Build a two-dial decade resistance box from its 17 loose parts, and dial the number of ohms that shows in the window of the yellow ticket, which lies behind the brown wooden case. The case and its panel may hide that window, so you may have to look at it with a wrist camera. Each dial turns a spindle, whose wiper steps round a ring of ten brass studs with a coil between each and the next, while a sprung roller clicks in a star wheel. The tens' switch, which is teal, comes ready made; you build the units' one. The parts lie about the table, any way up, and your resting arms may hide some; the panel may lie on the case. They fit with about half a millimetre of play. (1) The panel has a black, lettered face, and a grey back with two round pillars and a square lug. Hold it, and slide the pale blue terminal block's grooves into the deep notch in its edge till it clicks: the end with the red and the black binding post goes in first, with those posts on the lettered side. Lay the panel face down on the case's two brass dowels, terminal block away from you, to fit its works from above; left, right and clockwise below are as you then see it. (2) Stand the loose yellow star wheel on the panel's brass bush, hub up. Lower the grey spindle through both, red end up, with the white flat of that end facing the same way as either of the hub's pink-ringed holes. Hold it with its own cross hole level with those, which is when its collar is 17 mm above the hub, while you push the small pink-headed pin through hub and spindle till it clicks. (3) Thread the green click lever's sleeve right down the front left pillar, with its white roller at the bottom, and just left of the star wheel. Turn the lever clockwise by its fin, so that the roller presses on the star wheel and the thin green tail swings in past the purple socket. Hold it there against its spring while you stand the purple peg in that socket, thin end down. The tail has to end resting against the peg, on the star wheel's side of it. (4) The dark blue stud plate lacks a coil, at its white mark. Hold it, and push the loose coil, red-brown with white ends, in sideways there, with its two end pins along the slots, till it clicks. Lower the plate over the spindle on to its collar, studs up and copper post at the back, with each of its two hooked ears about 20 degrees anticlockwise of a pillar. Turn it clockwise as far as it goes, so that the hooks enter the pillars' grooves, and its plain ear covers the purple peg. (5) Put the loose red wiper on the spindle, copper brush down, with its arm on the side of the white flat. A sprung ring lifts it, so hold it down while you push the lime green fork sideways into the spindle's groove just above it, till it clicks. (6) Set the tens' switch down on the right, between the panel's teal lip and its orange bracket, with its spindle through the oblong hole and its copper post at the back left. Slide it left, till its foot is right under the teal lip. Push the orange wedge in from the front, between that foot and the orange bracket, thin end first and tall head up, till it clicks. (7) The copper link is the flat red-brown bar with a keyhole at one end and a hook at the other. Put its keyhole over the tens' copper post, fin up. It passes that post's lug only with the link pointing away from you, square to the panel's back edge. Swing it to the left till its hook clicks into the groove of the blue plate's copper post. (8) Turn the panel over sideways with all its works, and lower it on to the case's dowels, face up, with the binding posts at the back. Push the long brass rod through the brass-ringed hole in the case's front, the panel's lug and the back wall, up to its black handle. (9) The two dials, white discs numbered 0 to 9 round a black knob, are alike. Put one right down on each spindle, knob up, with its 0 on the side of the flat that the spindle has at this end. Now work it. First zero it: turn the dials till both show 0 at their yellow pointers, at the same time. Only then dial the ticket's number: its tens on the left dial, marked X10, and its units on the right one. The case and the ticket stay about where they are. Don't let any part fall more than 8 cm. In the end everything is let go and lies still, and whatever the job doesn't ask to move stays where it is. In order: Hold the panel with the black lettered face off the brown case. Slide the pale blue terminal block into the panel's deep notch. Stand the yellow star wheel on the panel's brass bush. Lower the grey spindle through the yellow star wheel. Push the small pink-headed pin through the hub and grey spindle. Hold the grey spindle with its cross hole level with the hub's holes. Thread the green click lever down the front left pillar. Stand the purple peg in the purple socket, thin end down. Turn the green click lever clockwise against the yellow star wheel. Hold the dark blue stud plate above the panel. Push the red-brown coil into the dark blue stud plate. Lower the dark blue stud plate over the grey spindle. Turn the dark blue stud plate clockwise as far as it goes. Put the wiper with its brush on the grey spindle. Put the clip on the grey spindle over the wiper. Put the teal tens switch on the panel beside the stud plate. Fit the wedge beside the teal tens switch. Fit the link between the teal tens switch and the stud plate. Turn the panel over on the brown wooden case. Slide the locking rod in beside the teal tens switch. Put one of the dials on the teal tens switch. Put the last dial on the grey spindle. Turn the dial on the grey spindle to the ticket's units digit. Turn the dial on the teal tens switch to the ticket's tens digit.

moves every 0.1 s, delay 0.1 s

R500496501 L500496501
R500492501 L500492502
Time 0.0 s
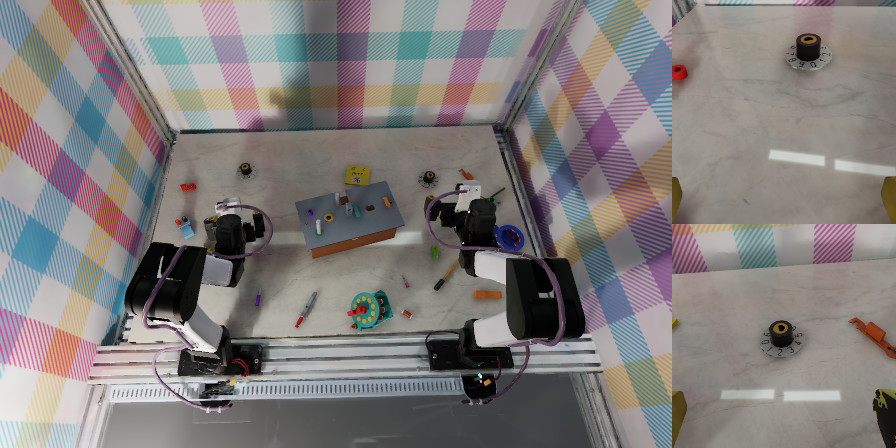C560 R578712395491536593599508507100 L428726388481543588598505519100

R500479503 L500477503
R500464504 L501460505
R497441509499500500500 L506438513499502499500
R494429511494500500500 L510430518494503499500
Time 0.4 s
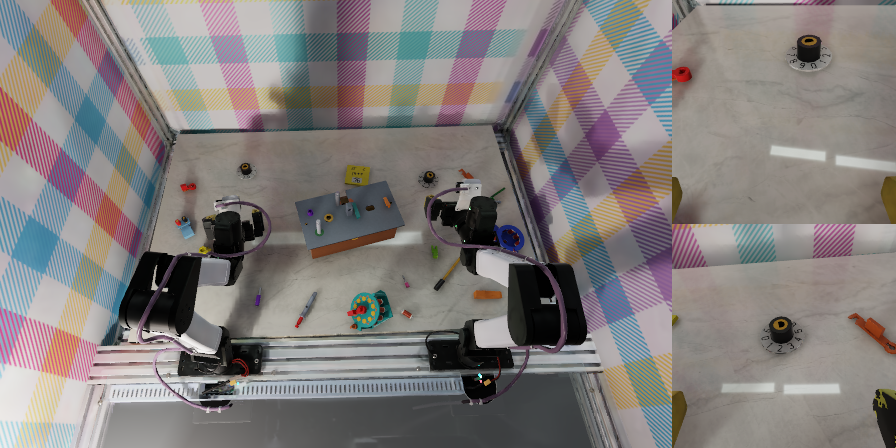C560 R578709395491539592599508506100 L428720388481544588598505519100

R490435506485500500500 L513434513484505498500
R486450496476500500500 L515444504476506498500
R487469480468501499500 L516455486469508497500
R490478469465502498500 L516459472466508497500
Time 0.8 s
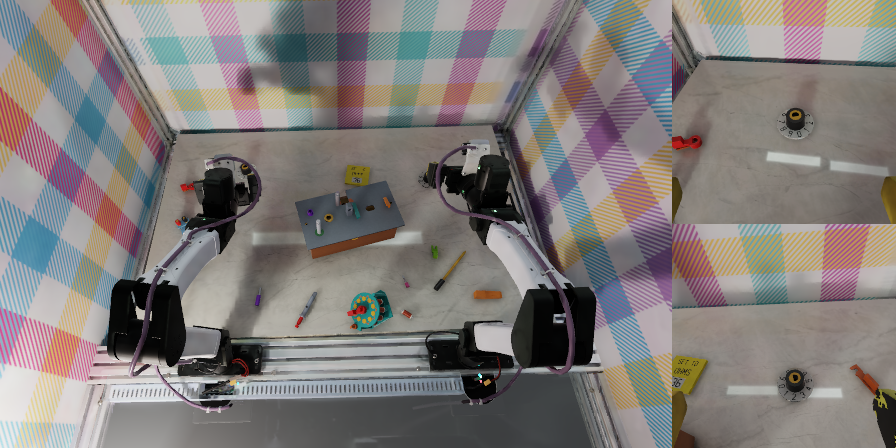C560 R575682401489542590599509509100 L431692397484548586599504516100

R493484457463503496500 L514464455466508496500
R495487448462503495500 L513468445466507496500
R498489440464504494500 L510479437466506496500
R502489437467504493500 L508483435468505496500
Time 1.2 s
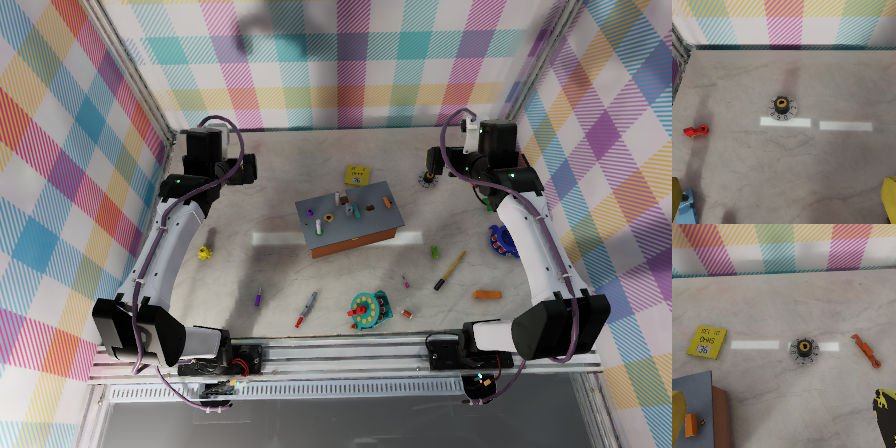C560 R570668395489564576599508507100 L435671391492565575600503508100

R505496441472503494500 L505491439472503497500
R507500449477503494500 L504497447477502497500
R507503457481503495500 L503501457481502497500
R506501466485503495500 L503501465485501498500
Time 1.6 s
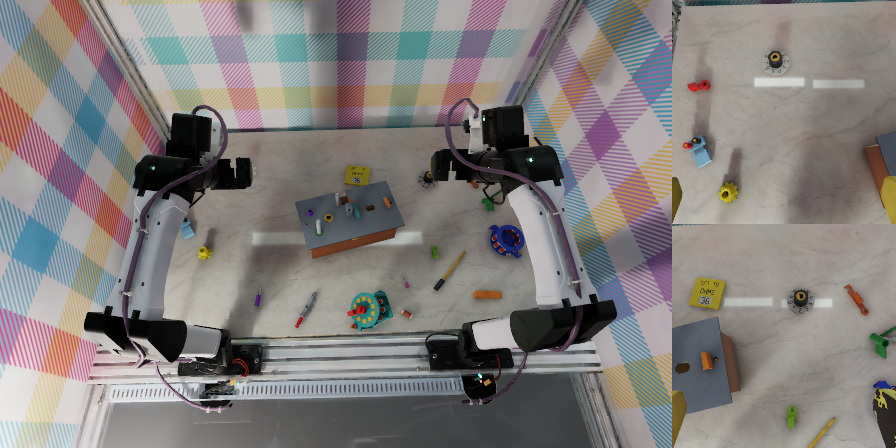C560 R570663381492579561600506505100 L436664377496579561600502504100

R505498473489502496500 L503498473488501498500
R505497477491502496500 L503497478491500498500
R505497481493502497500 L503497482493500498500
R504497484495502497500 L503499485494500498500
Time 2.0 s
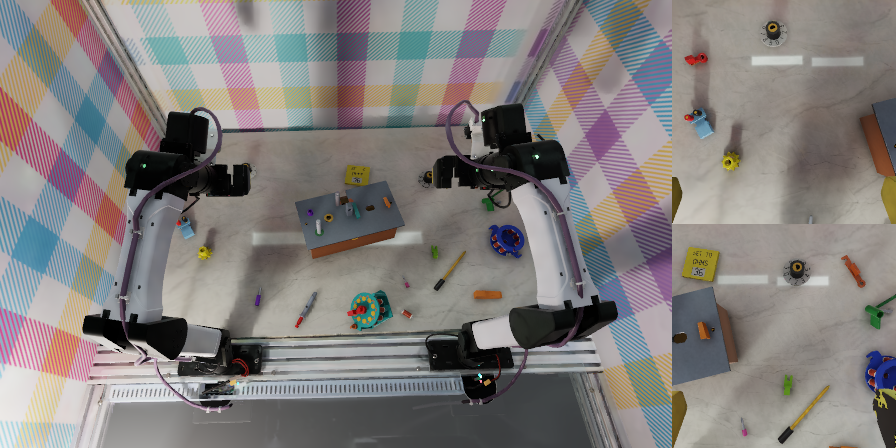C560 R570663375494584553600504505100 L436662370497584554600501503100

R504497486495502497500 L503498486495500498500
R504496486496502497500 L503496487495500498500
R504494486496502497500 L503495487496500498500
R504495487496502497500 L503495488496500498500
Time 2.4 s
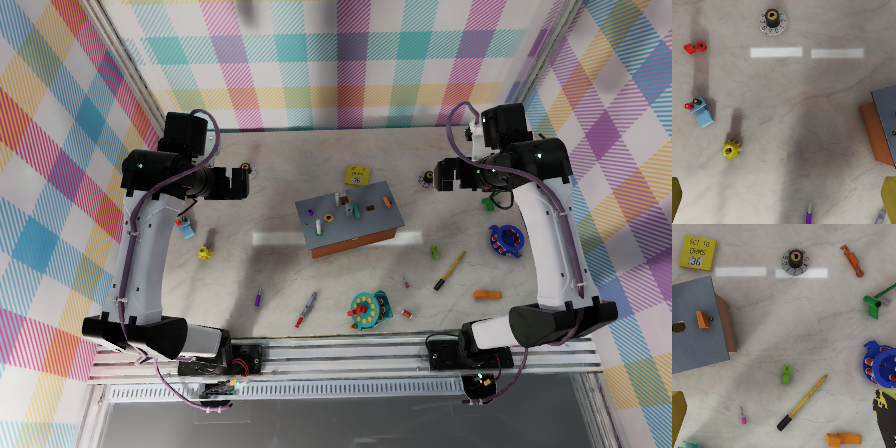C560 R571662373495586551600503504100 L436662367498586551600501502100

R504496489497502497500 L503498490496500498500
R504497491498502498500 L503499493497500498500
R504498493498502498500 L503500495497500498500
R503498494498502498500 L503500496
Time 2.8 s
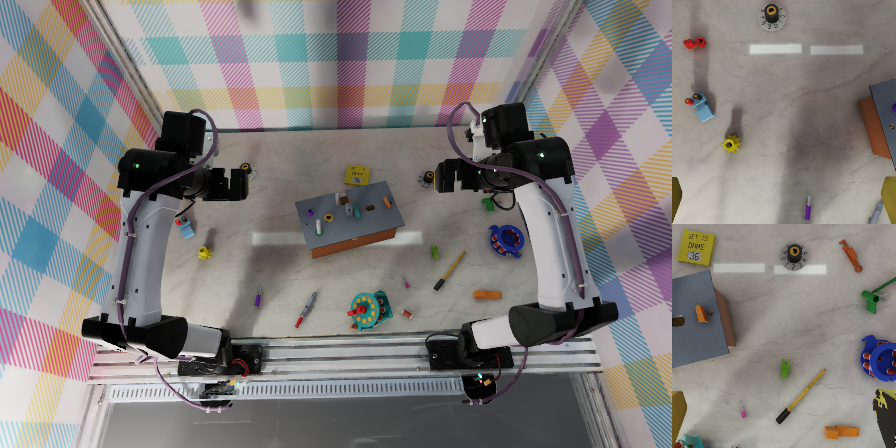C560 R571661371496587549600502504100 L436661365498587550600501502100

R503498494498502498500 L503500496
R503498494 L502499496
R503498495 L502499497
R502499496 L501499499
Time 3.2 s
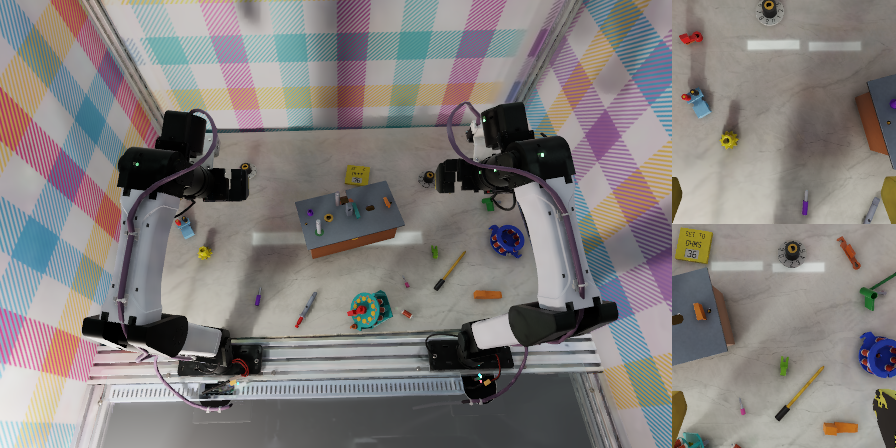C560 R571661370497587548600502503100 L437661365499588548600500502100

R502499498
hold
hold
hold
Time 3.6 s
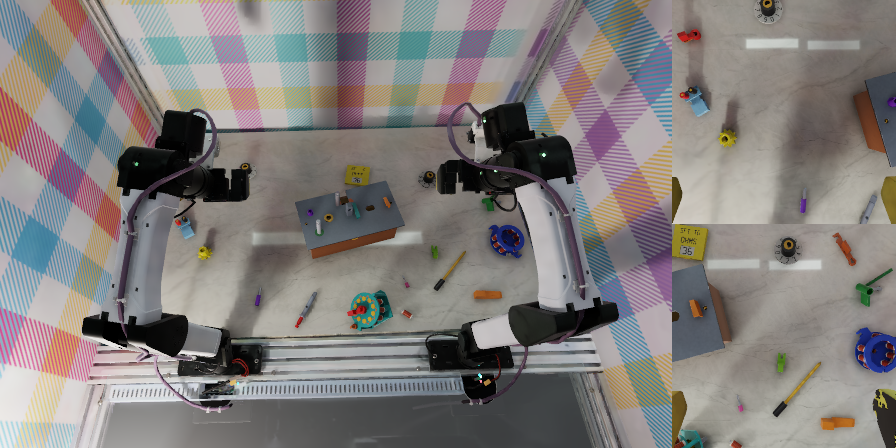C560 R572661369498588548600501502100 L437661364500588548600499502100

hold
R496502503499496500500
R493504505498493499500
R487507509497488498489
R482510510496482498489
R476512512496477498482
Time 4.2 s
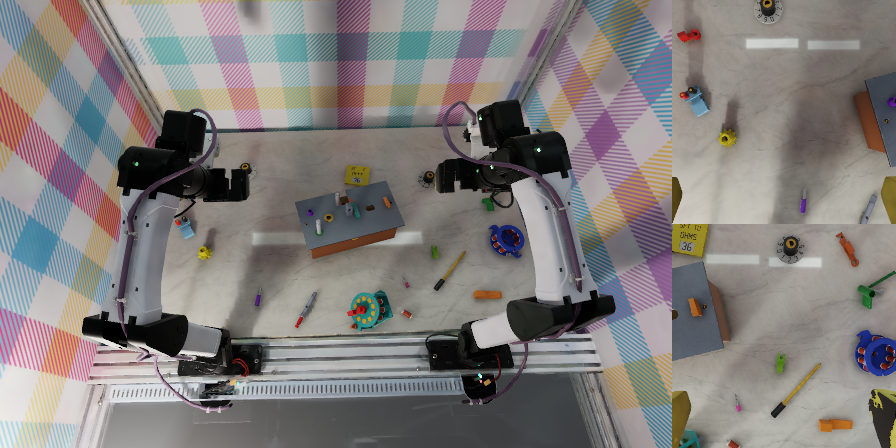C560 R570662371498589546600499507092 L437661364500588548600499502100

R473513513496474499488
R468513514496471500482
R467512514497470501487
R466513514497469501481
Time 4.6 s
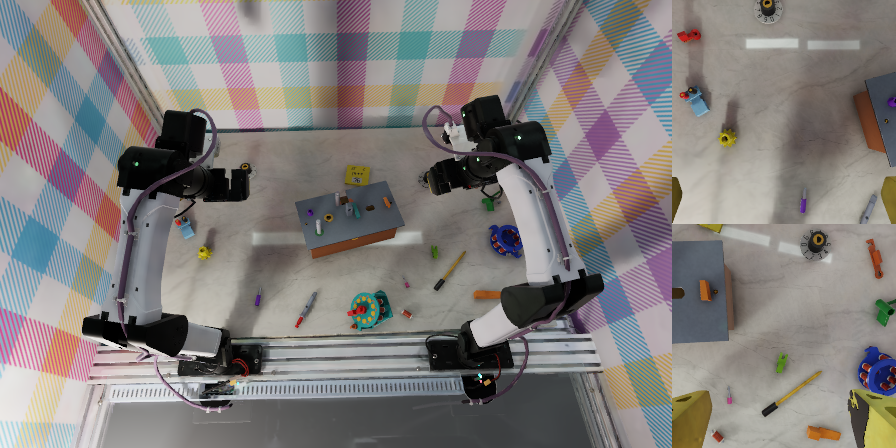C560 R564667375493592539596495527069 L437661364500588548600499502100

R465513513498469502488
R464513513499469503482
R464513513499469504488
R463513514500469505493
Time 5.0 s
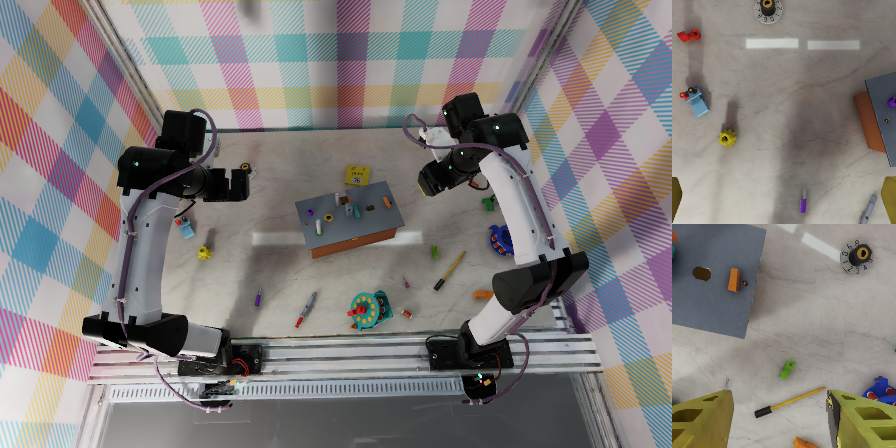C560 R556673378486594530586496552046 L437661364500588548600499502100

R462513515501469505500
R462514513501468506500
R461513512501468507500
R461514511501469507500
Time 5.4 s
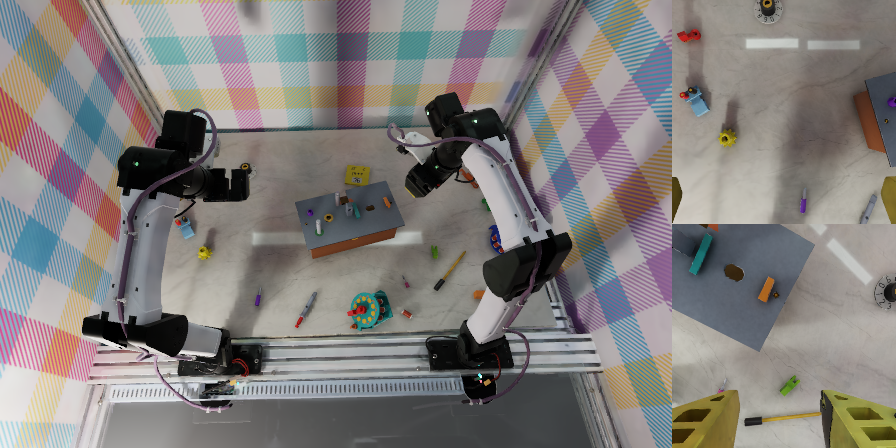C560 R548679381479595521569499572042 L437661364500588548600499502100

R461515510501469508500
R461516508501469509500
R461516508502469509500
R460516507502469510500
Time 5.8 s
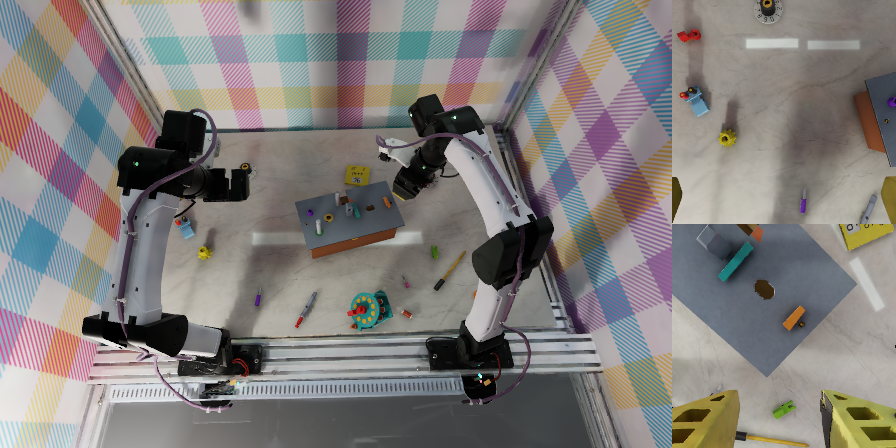C560 R539685383473595513547502588042 L437661364500588548600499502100

R459516505502469511500
R460516504502469511500
R461517503501469512500
R462516502501470512500
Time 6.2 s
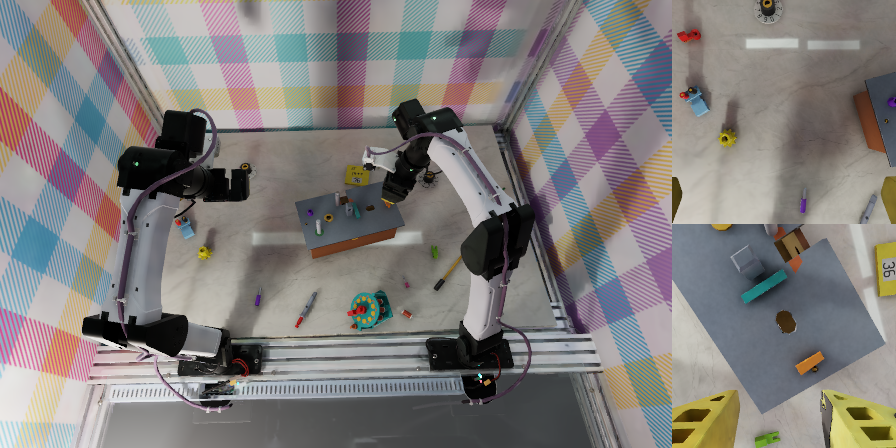C560 R530691385467594504522504597042 L437661364500588548600499502100

R463516500501472513500
R466514498501475512500
R469511497501477512500
R476506498501483511500
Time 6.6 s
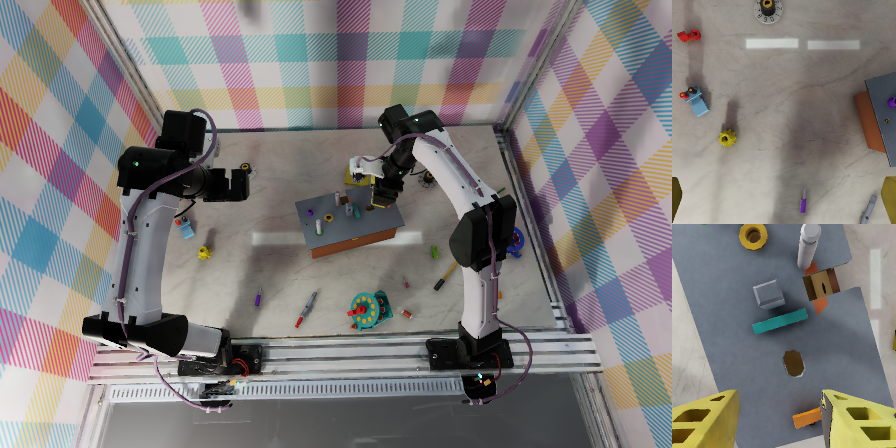C560 R522697385462592495499505600042 L437661364500588548600499502100

R478505498500485511500
R480505497500487510500
R480506497499488510500
R481506496499489509500
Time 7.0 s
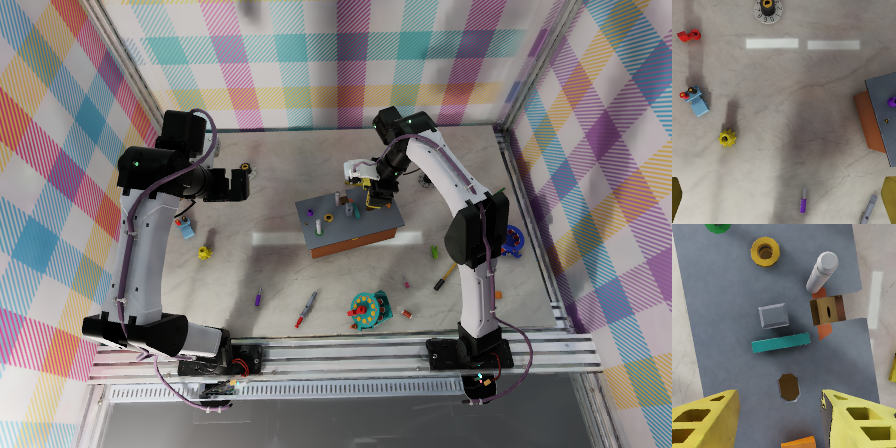C560 R519699385459591493487502599042 L437661364500588548600499502100

R481506496498490509500
R482506497499490509500
R482506497498490509500
R482506496498490509500
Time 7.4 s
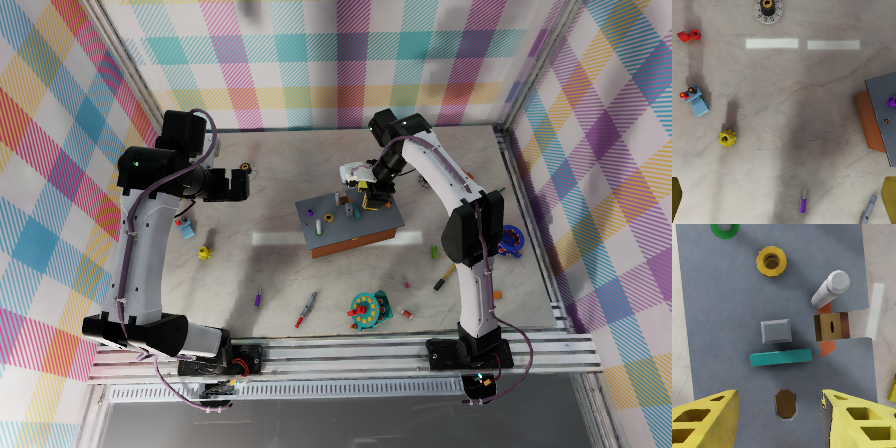C560 R516701385458590490480501598042 L437661364500588548600499502100

R484504496498492508500
R486502495498494508500
R488499496498495508500
R489499497498496507500
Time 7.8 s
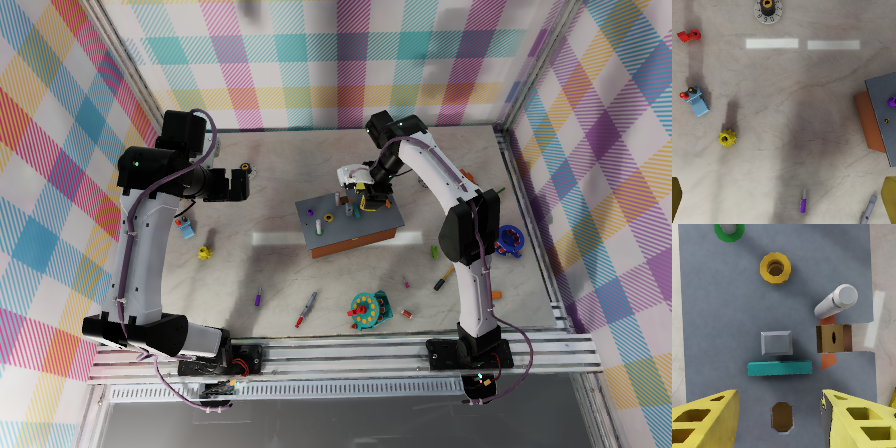C560 R515703385457590488475501597042 L437661364500588548600499502100

R490500496498497507500
R490500496497497507500
R491501496497497506500
R494502496497498504500
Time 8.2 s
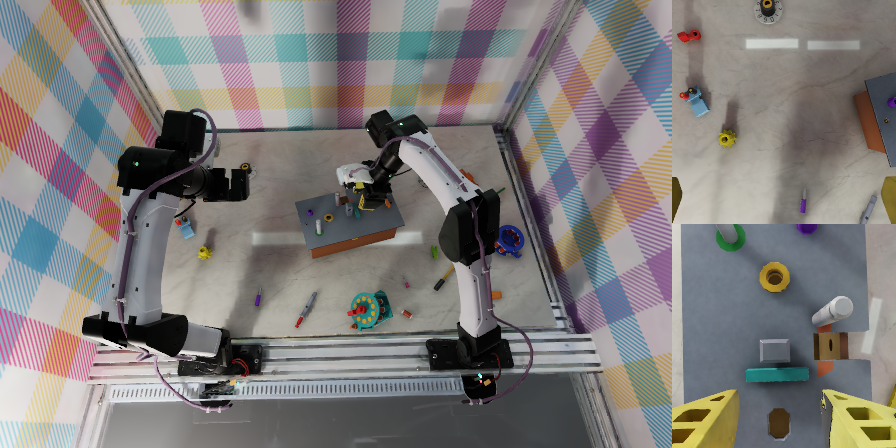C560 R513702384454588487473500596042 L437661364500588548600499502100

R496502498498499502500
R498501498
hold
hold
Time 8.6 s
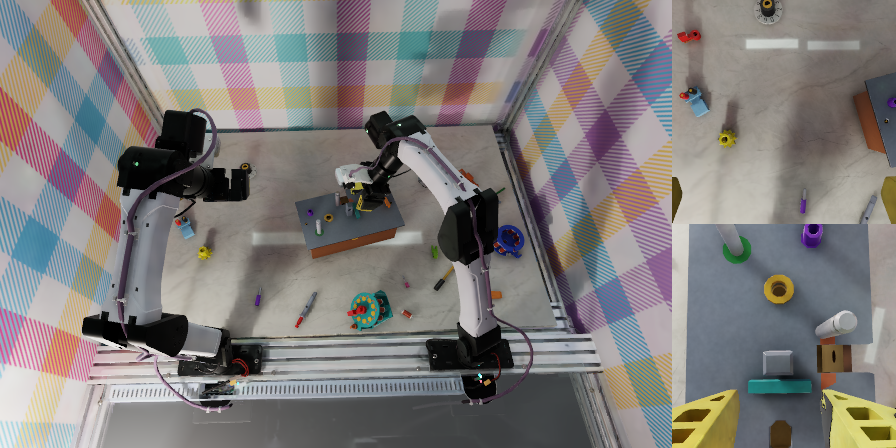C560 R512702384452586485472501596042 L437661364500588548600499502100

hold
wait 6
R498507499
R494512498
R492516498
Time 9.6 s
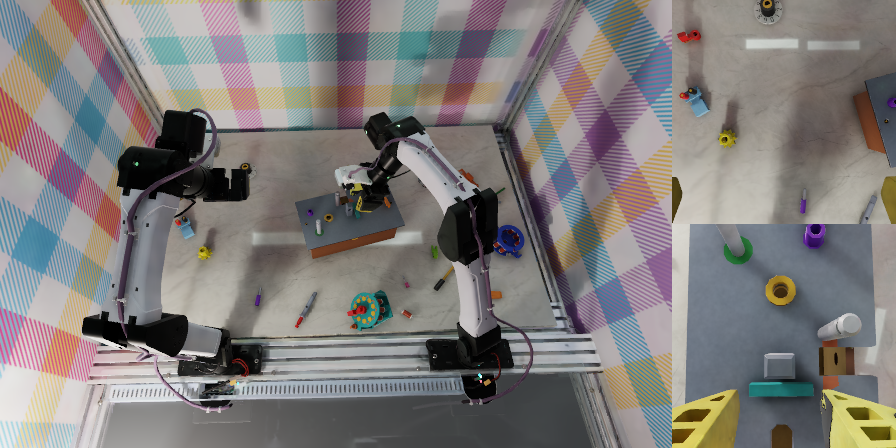C560 R512704383452586484472502596042 L437661364500588548600499502100

R491513500
R492510502
R495505503503502501500
R496504503503502501500
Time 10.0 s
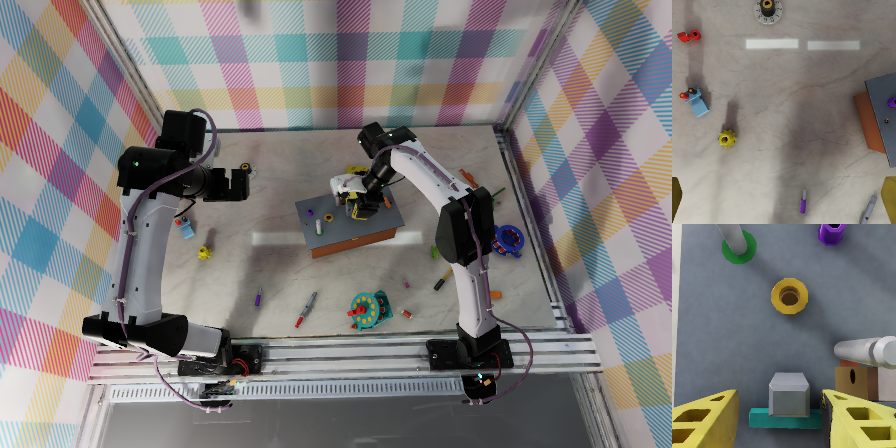C560 R509710382453586482470503595042 L437661364500588548600499502100

R496502503503502501500
R495499503503502501500
R496497503503501500500
R497497503503501500490
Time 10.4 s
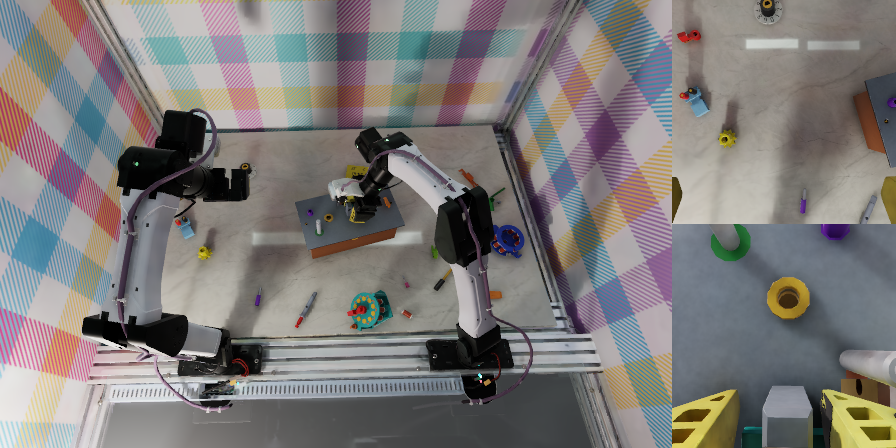C560 R508713381453586483470503595042 L437661364500588548600499502100

R498498502502502500490
R499498502502502500494
R500497502
R500495503
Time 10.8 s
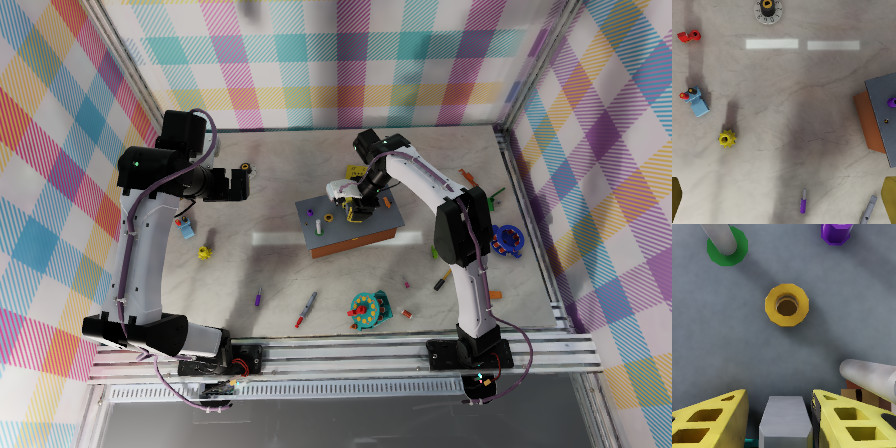C560 R507714381452586483470502595032 L437661364500588548600499502100

R501495502
R501495502
R501495502
R501495501
R501496501
R501496501
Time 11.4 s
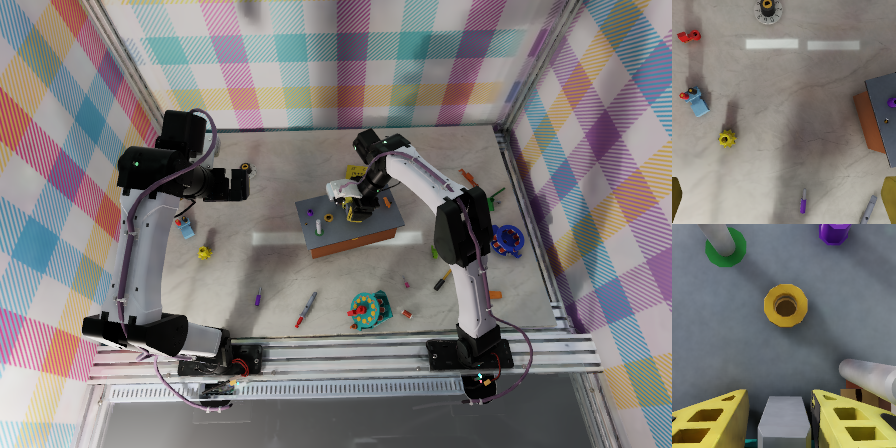C560 R507714381452586483471502596032 L437661364500588548600499502100

R502496501
R502496501
R502496501
R501496501
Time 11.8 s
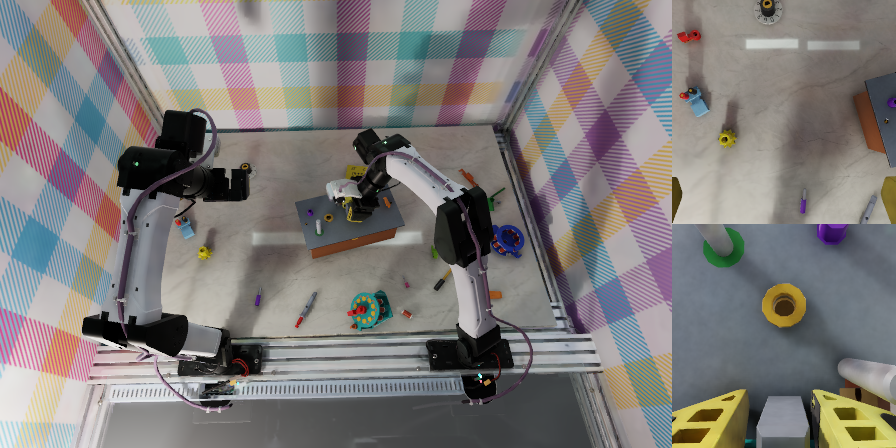C560 R507714382452586484472502596032 L437661364500588548600499502100

R500496500
R500496500
R500497500500500500468
R500499500500500500468
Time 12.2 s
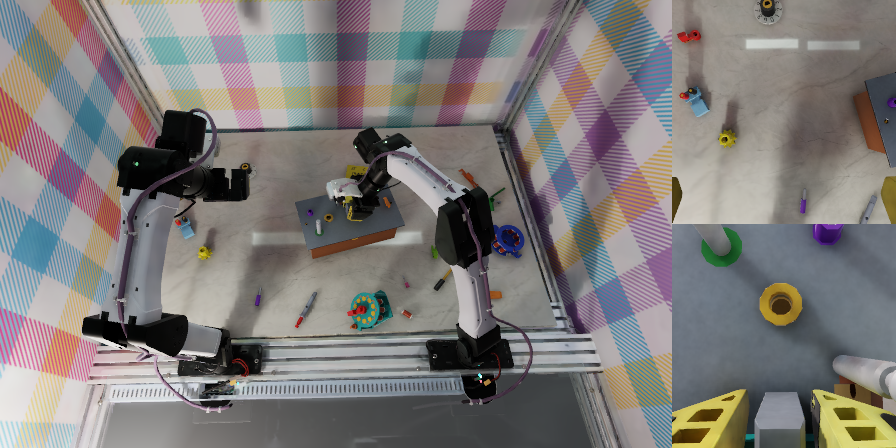C560 R507713382452587486472501596025 L437661364500588548600499502100

R500500499500500500484
R500500499500500500483
R500500499499500500483
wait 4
R500497500 L495507506498498500500
R500494501 L490514512496496500500
R500490501 L485524520494493500491
R500485501 L481532523492492499491
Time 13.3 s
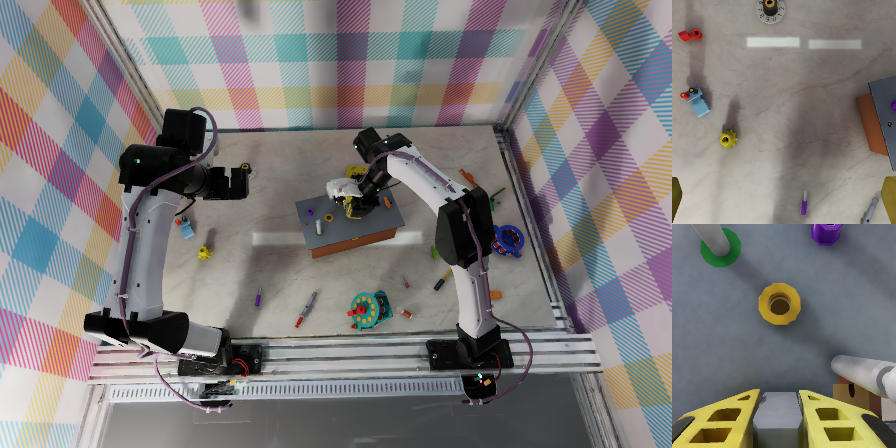C560 R507712382453587486472500596018 L436662367498589546600499505099

R500487500 L485530519492493499495
R503488501499501500490 L484533517492494498490
R507489501 L483535516492494498490
R509486502498502501490 L479539516491492498494
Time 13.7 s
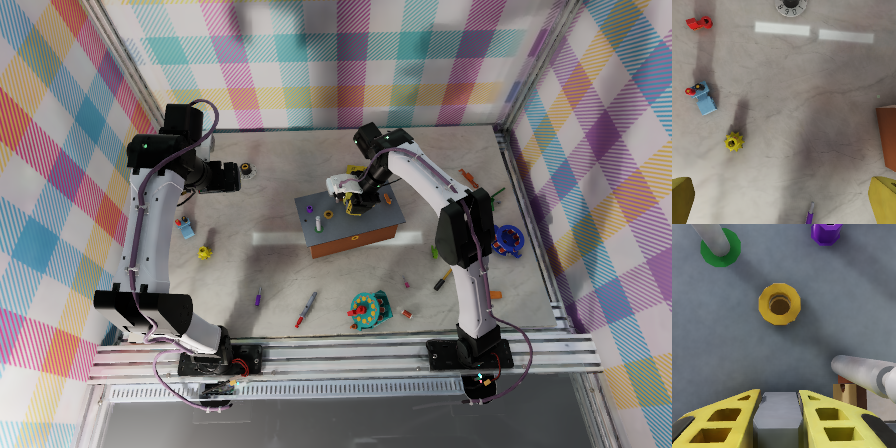C560 R507709382452587486472500596018 L430670373495591540599500513085

R515482505498505504490 L478542516490492498490
R521480505498507506490 L477543514490492497490
R526476506498508509490 L477542512490492497495
R528475502497509512490 L476542509490492497490
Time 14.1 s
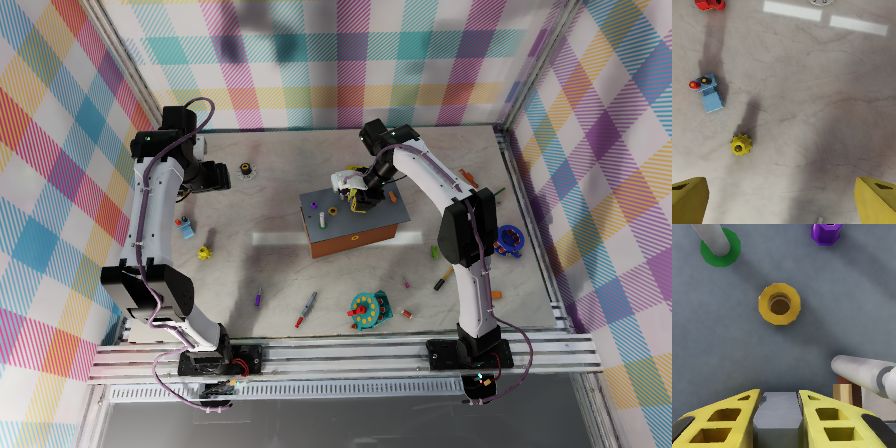C560 R511707384452587488476500597018 L422681379493595532598500522073

R527476499496509514490 L477543507490492497490
R526480498496509515490 L477545504490492496495
R525481500497509516490 L476546501490492496490
R524481501499509517490 L476546499490492495491
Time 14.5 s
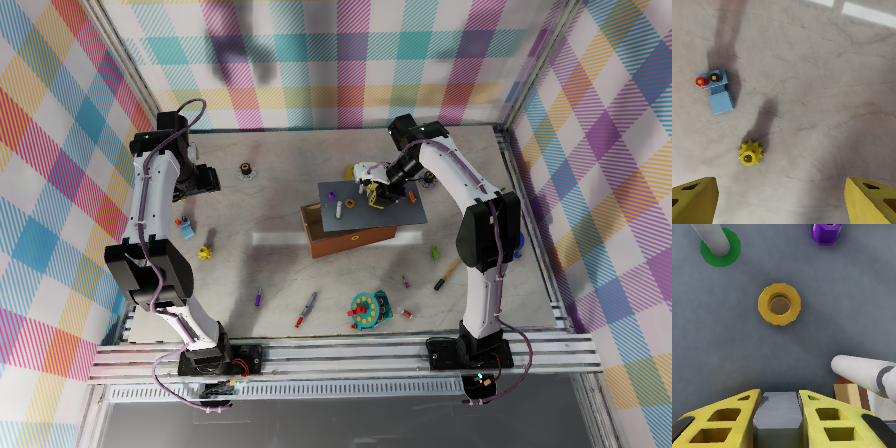C560 R523702384445583490487503599018 L414693382492597523595500531061

R523480502501509518490 L476545497490492495495
R523479501502510519490 L477546494490492495500
R524479500503510519490 L478547491489492495500
R523479500504509519490 L480546489489492494500
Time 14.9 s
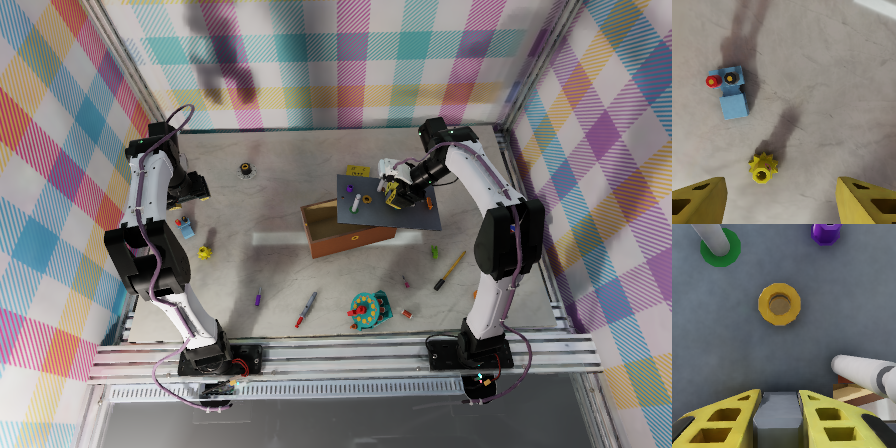C560 R534699383436577496499505600018 L405705383494599516592500539054

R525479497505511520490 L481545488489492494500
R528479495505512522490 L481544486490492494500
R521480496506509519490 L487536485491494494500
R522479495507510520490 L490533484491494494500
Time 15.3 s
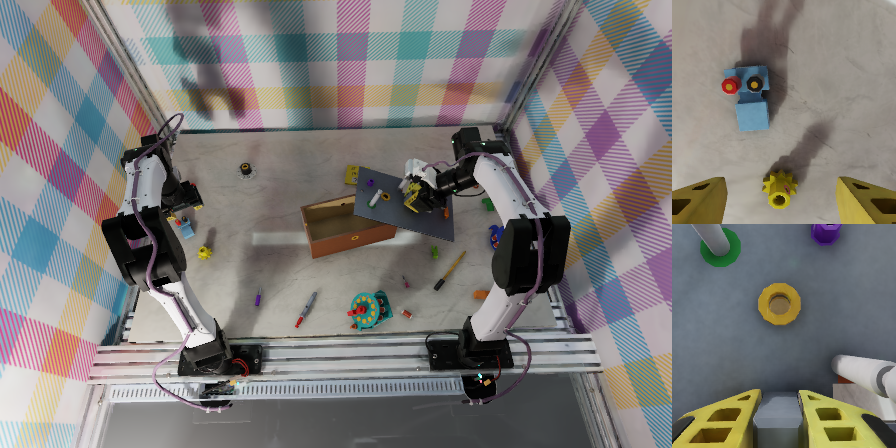C560 R545696380427568506514506599018 L397716382496600508588500547054

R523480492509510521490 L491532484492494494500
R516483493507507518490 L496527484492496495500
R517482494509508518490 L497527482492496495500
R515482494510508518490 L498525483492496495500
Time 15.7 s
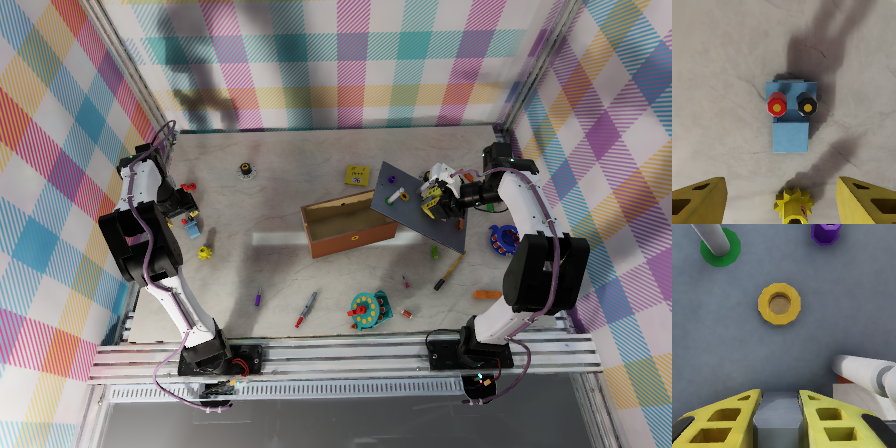C560 R555693377421558519527505596018 L392723381498600505586499552054

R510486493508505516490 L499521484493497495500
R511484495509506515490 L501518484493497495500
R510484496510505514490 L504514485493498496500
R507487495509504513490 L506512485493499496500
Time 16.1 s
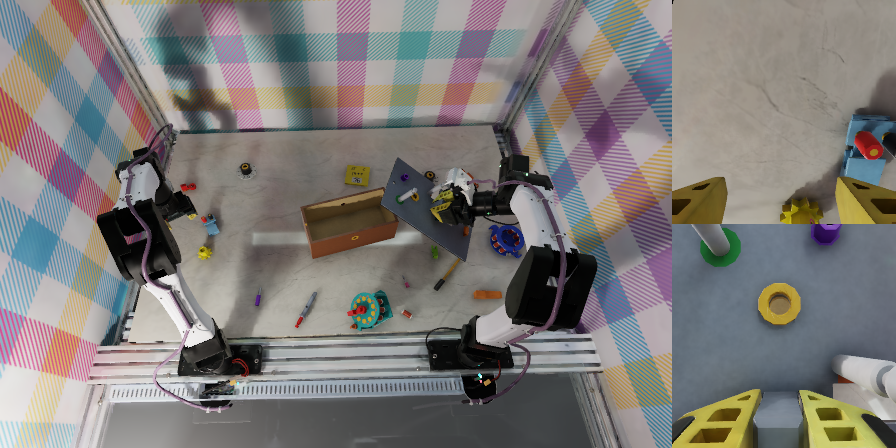C560 R559692373418551527534505594018 L391725380498600504585499553054

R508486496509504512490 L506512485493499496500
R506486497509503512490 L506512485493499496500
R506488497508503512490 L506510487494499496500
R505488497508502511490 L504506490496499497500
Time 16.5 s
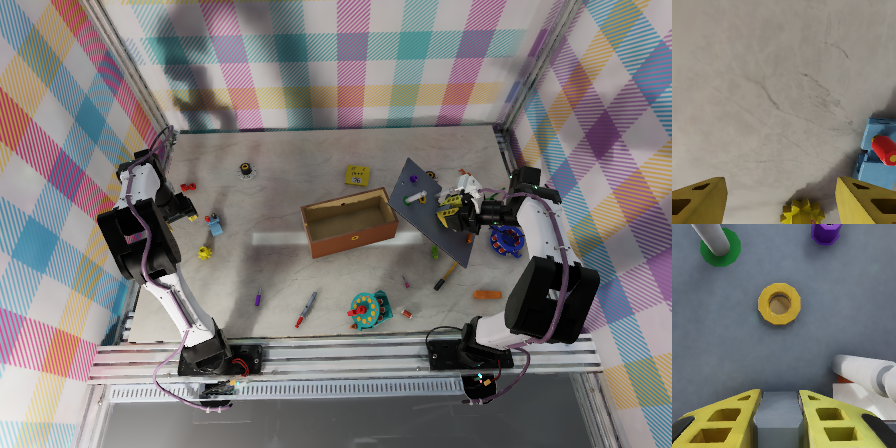C560 R563692370417545533540505592018 L391727379500600503585499553054

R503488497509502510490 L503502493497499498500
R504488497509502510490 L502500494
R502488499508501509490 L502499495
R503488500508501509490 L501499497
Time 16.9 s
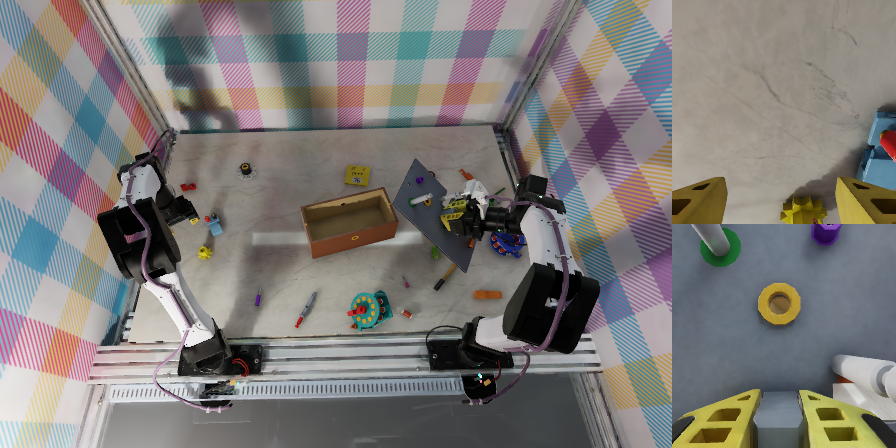C560 R565691368417541538543505590018 L392728378501600500584499554054

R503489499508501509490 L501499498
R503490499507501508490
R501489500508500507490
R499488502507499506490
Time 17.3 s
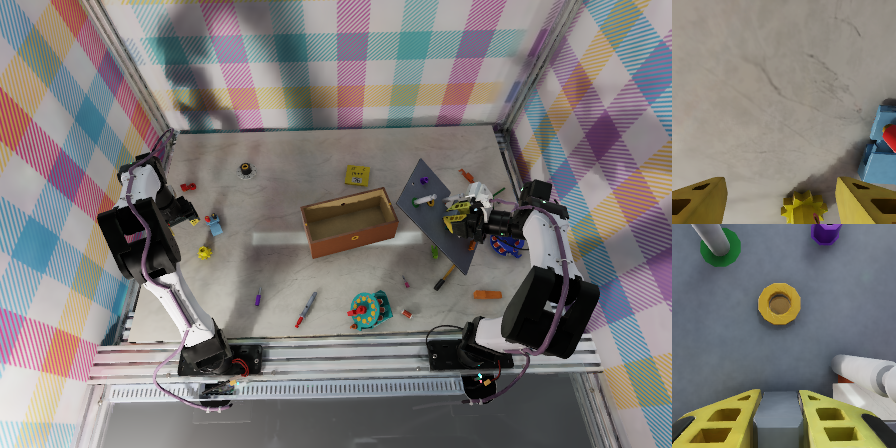C560 R566691367417538540545505589018 L392728377502600499584499554054

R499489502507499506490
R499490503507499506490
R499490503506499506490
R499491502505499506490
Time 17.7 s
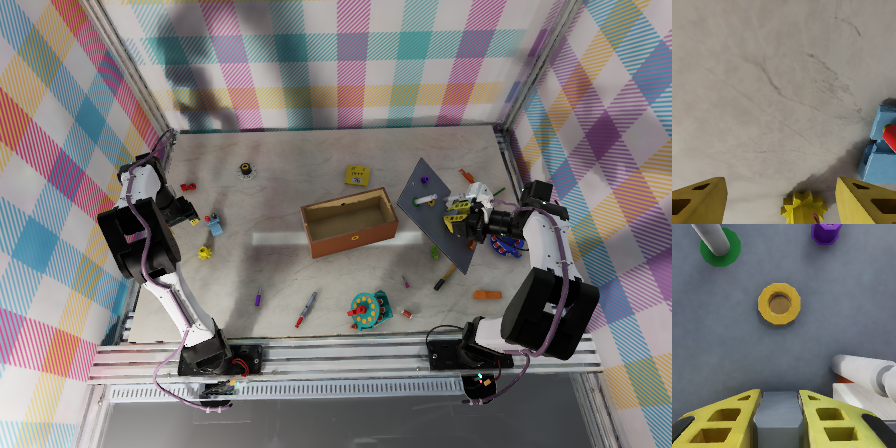C560 R566691367416536541545504589018 L392728377502600499584499554054

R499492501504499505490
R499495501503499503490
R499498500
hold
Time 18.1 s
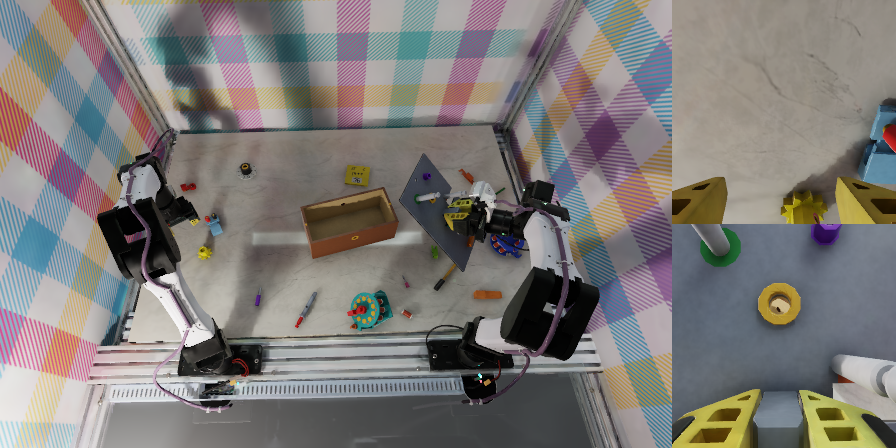C560 R566688368415531542545502589018 L392728377502600499584499554054

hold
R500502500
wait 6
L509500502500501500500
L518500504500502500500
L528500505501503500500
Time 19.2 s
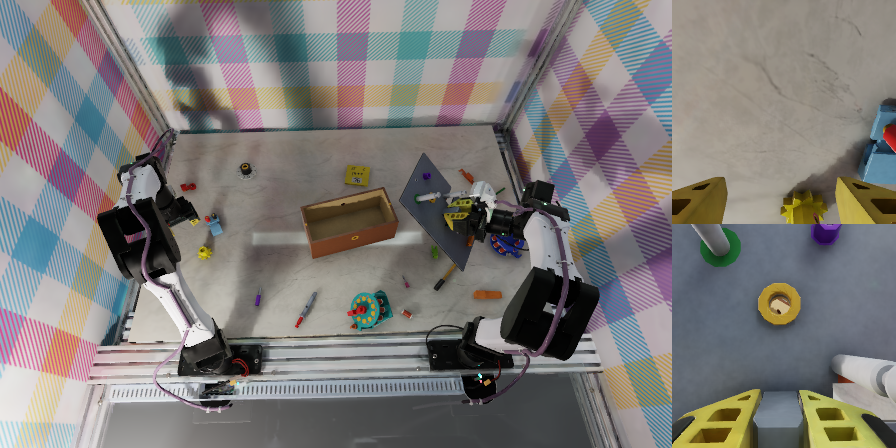C560 R566688368414530542544501590018 L393729377502600498584499555054

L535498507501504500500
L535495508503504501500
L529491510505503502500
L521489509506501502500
